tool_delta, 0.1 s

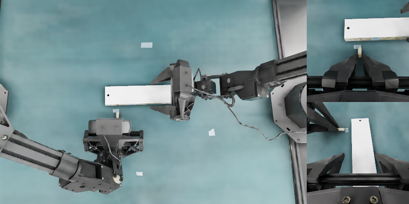R 39 727 180, -84 54 1, 1 -1 100, 66. L -63 751 109, 0 65 76, 100 -1 0, 6. Camera 769, 5 98 21, 100 -5 0

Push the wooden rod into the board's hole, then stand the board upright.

R503495496501502498501 L500500500500500500494
